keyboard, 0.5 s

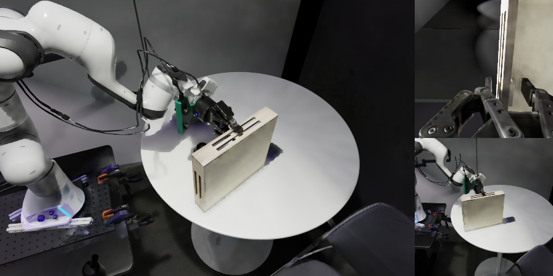R 89 567 506, 66 3 -75, -2 100 2, 42. Camera 837, 0 75 66, 100 0 0

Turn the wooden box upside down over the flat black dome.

> d1 f2 s1 i4 j3 z7
